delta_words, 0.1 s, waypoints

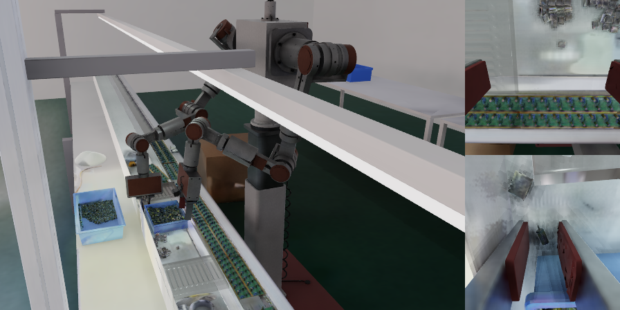R -383 870 1689, 0 100 -1, 95 1 33, 20. L -170 712 1370, -14 99 -5, -34 -1 94, 84. Base. Camera 886, 0 34 94, 100 0 0

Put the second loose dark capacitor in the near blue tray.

R left 2 down 4 near 2 tipaway 0 close 20 L tipaway 0 B500500499
